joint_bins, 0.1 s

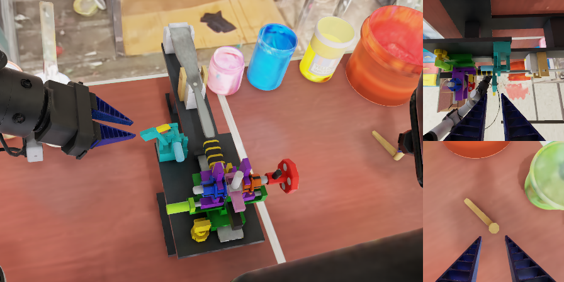R joints -27 -76 54 -84 -45 34 -23, 380 -514 58, 45 -23 -86, -46 -89 0, 39. L joints -45 46 -12 -64 104 91 -6, 429 146 269, -2 -80 -60, 100 -4 1, 24. Camera 38 198 856, 49 -26 -83, -28 -95 14

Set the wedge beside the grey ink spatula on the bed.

125 133 130 137 125 125 122 99 128 128 128 128 128 128 128 58
